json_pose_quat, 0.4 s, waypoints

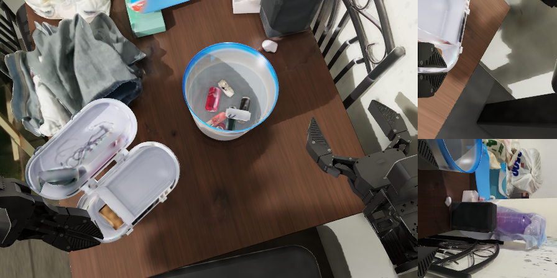R 376 -243 141, 96 11 -27, 11 -99 0, 108. L 231 212 122, -30 -63 -72, -68 67 -30, 6. Camera 159 29 777, 29 -5 -95, -18 -98 0
{"right": {"position": [0.376, -0.243, 0.141], "rotation": [0.035, -0.795, -0.045, -0.604], "gripper": 0.108}, "left": {"position": [0.231, 0.212, 0.122], "rotation": [0.266, 0.309, -0.874, 0.266], "gripper": 0.006}}

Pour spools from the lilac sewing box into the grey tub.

{"left": {"position": [0.205, 0.233, 0.083], "rotation": [0.364, 0.369, -0.828, 0.215], "gripper": 0.000}}
